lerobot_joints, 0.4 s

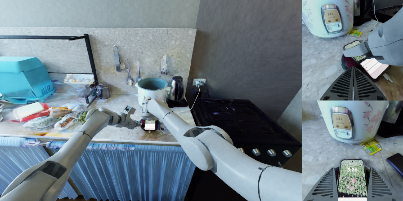R joints -4 15 -27 -43 39 -39 -42, 768 25 25, 67 -3 -74, -5 -100 0, 100. L joints 25 22 21 -85 -6 49 -33, 705 98 19, 58 -47 -67, -63 -78 0, 0. Base. Camera 51 23 626, 85 0 -53, 0 -100 1
{"right_j1.pos": -4.3, "right_j2.pos": 14.8, "right_j3.pos": -26.5, "right_j4.pos": -43.4, "right_j5.pos": 39.2, "right_j6.pos": -39.2, "right_j7.pos": -42.3, "right_grip.pos": 83, "left_j1.pos": 25.3, "left_j2.pos": 22.3, "left_j3.pos": 20.9, "left_j4.pos": -84.8, "left_j5.pos": -6.3, "left_j6.pos": 48.9, "left_j7.pos": -33.5, "left_grip.pos": 0, "forward.pos": 0.0, "left.pos": 0.0, "turn_left.pos": 0.0}

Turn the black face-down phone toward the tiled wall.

{"right_j1.pos": -6.7, "right_j2.pos": 8.9, "right_j3.pos": -25.8, "right_j4.pos": -58.0, "right_j5.pos": 41.4, "right_j6.pos": -51.9, "right_j7.pos": -41.3, "right_grip.pos": 84, "left_j1.pos": 25.3, "left_j2.pos": 23.1, "left_j3.pos": 20.5, "left_j4.pos": -87.7, "left_j5.pos": -6.4, "left_j6.pos": 52.4, "left_j7.pos": -33.9, "left_grip.pos": 0, "forward.pos": -0.1, "left.pos": 0.0, "turn_left.pos": 0.0}
